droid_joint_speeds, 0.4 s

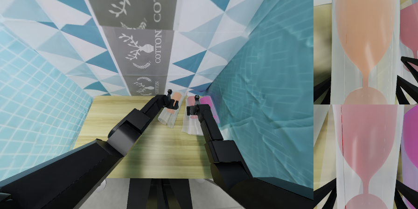R joints -5 8 3 -79 -2 -4 64, 516 -268 43, 34 -12 -93, -4 -99 11, 88. L joints 27 7 -35 47 39 -4 -53, 558 -99 47, 11 -56 -82, -39 -79 48, 93. Torso joints 0. Base. Camera 220 25 667, 50 0 -87, 0 -100 0

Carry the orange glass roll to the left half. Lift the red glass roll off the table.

[0.00, 0.01, 0.00, 0.00, 0.00, 0.00, 0.00, 0.24, 0.01, -0.01, 0.00, 0.01, -0.01, 0.01, -0.01, 0.18, 0.000, 0.000, 0.000, 0.000]
